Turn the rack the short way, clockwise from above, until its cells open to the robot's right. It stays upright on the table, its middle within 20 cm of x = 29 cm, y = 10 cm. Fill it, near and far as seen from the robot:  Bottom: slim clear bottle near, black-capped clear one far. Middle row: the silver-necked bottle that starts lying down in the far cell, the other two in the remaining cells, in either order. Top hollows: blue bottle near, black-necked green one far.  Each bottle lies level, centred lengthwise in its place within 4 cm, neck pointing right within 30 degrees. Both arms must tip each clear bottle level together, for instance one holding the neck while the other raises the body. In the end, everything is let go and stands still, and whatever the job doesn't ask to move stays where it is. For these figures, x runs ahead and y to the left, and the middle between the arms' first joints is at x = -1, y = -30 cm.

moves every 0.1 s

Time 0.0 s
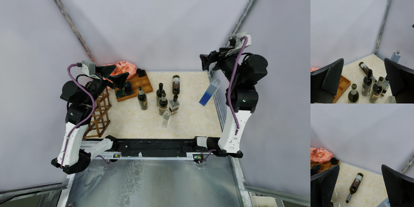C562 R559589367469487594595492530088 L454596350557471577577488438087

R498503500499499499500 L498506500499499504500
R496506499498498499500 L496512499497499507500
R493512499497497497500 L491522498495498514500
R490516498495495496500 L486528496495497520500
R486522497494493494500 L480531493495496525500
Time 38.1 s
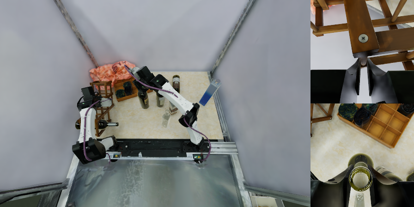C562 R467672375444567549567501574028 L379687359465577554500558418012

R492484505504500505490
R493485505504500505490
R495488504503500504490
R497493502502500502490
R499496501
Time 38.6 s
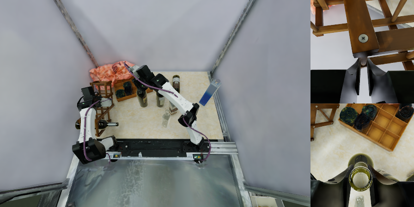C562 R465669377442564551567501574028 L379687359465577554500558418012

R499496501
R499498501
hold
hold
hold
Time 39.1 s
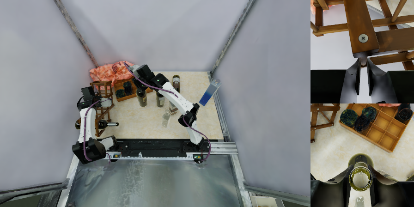C562 R465668377442563551567501574028 L379687359465577554500558418012

hold
hold
hold
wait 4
R499499499499503503490
R498497499498505506490
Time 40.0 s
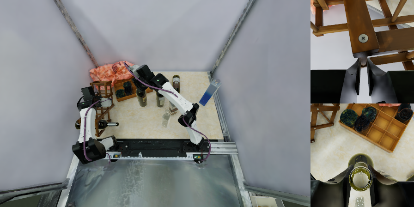C562 R465668377442563551567502574028 L379687359465577554500558418012

R497495499495511512490
R497491497493515517490
R500483495494517519490
R503470493496516520490
R503459494499516521490
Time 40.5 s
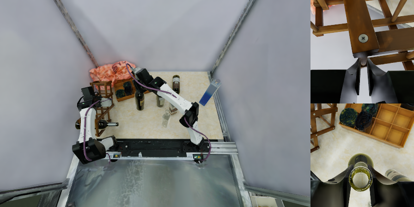C562 R463676377443563553576516563028 L379687359465577554500558418012

R502456493500515522490
R502462491498517523490
R502470487496518524490
R501476484493519525490
R500476484493520526490
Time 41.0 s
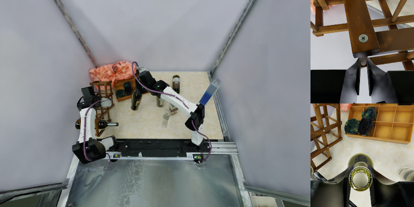C562 R464673375444556560582532546028 L379687359465577554500558418012

R500473485493520528490
R500470486494521530490
R502469487494521531490
R502468487494522532490
R501468487493522533490
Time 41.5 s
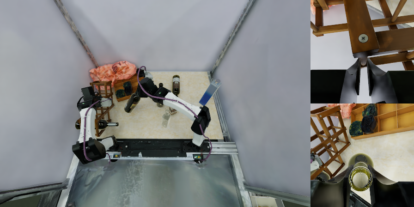C562 R464676370447552567581553524028 L379687359465577554500558418012

R501469488493522533490
R500470487493521534490
R501471488493521534490
R501472488493521535490
R501471488493521536490
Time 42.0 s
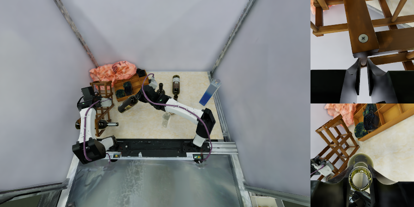C562 R464679364451548573570571501028 L379687359465577554500558418012

R501471488494520535490
R501470489495519533490
R501468492497516529490
R502467494498513527490
R502468496499511524490
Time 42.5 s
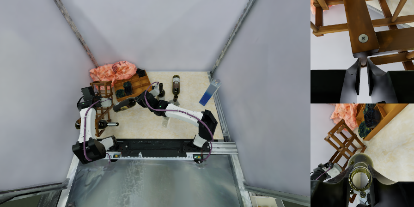C562 R463682360454545576556582486028 L379687359465577554500558418012

R503470495499511523490
R503469496500509521490
R502471495500508519490
R502471494501507518490
R502469496501506517490
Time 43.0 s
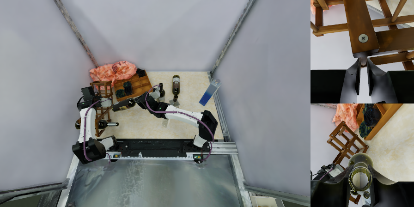C562 R463683358455544577551584481028 L379687359465577554500558418012

R503469497502506517490
R503468498502505516490
R504468499502505516490
R504467499503505515490
R504467499503505515490
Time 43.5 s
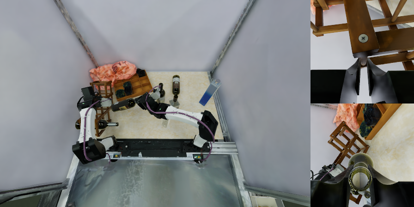C562 R463683358455544578548585480028 L379687359465577554500558418012

R503468499503505514490
R500472501502504512490
R498481502502502509490
R497494502500501504490
R498504501
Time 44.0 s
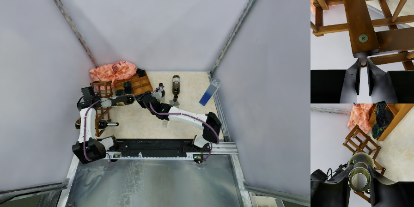C562 R464674358453535581536592481028 L379687359465577554500558418012

R498507500
R498507500
R498507500
R498507500
R498507500
R499507500
R499506500
R499506500
R494512500499499497490
R489518501498498495490
R485524502498498494490
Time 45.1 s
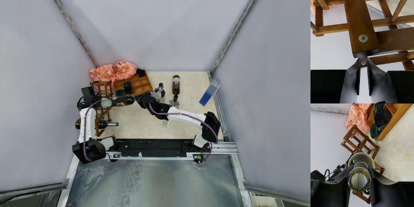C562 R463677358454537581538590480028 L379687359465577554500558418012

R483525502498498494490
R483518501499498495490
R482510500499498497490
R483499500
R483493501
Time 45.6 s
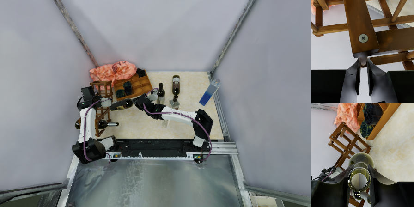C562 R458687359456543579544587477028 L379687359465577554500558418012

R486489502502499502490
R488488504
R489487503502499502490
R489485503502499503490
R490483501502499503490
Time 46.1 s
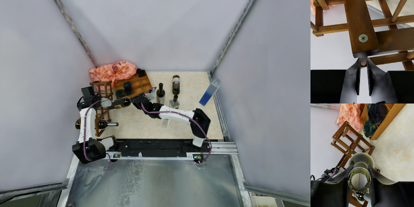C562 R454685360455542579543588478028 L379687359465577554500558418012

R490482499502498503490
R489482497502498503490
R487484494502497503490
R486487493502497503490
R484490494501498502490
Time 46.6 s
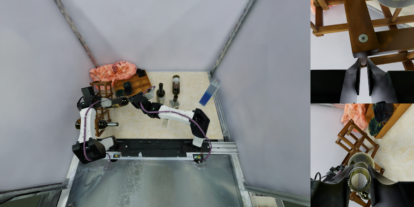C562 R451682360453539579541589480028 L379687359465577554500558418012

R477492497501498505490
R471492500501498509490
R475502501500498512490
R477511501499498515490
R479520502498498518490
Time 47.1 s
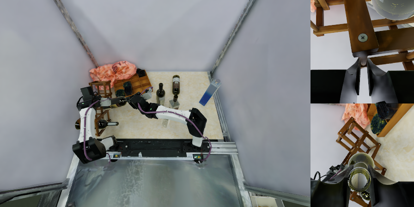C562 R447683360451538579538590480028 L377687359464576554502559419012

R481527502497498521490 L502500499
R481529502497498522490 L505500500498503501490
R482529502497497522490 L508501500498505501490
R481527500497496522490 L510501501497507501490
R480524497497495522490 L513501501497508500490
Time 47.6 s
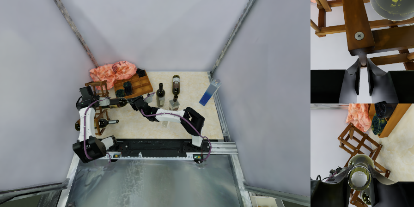C562 R447692362448531580523595478028 L374687359460575553506560420013

R479522494497494522490 L515501502497509499490
R478520491498493522490 L516502503497510499490
R478525489498492519490 L518503504497511498490
R478529487498492517490 L519503505497511498490
R474534485497491512490 L521504505497512497490
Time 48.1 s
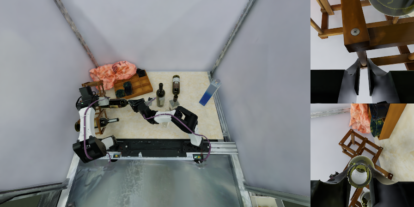C562 R445704366447522582504597476028 L372686358456574552507560420014

R470540481497490507490 L522505505497512497490
R469541479497489502490 L523506505496513496490
R461537474497487498490 L523506505496513496490
R452534470497484495490 L524507505496513496490
R447526465498482493490 L524507505496513496490
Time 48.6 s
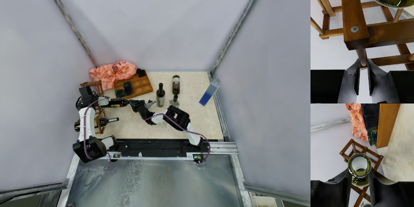C562 R444713372454518587492597476028 L372685358455573551507560421014

R444521458498479493490 L524507505496513495490
R448517452498477492490 L526508506496514494490
R451516448498475492490 L526509506496514494490
R453516445498474492490 L527510507496514494490
R454516444498473492490 L527510507496514494490
